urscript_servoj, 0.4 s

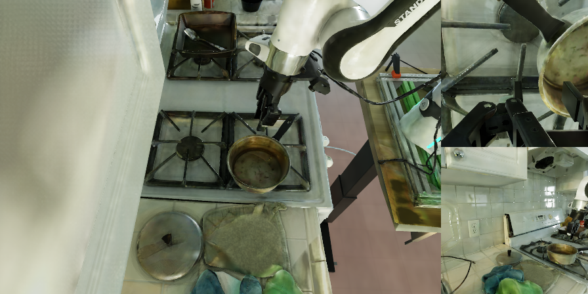R joints -18 3 27 -140 16 155 -9, 529 104 122, 18 19 -97, -11 98 17, 44. Camera 603 561 715, 3 -53 -85, -100 -5 -1
servoj([-0.3131, 0.0569, 0.4775, -2.4362, 0.2745, 2.6990, -0.1512])
rq_move(129)

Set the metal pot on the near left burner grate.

servoj([-0.2862, 0.0305, 0.4740, -2.4488, 0.1949, 2.6693, 0.0222])
rq_move(128)
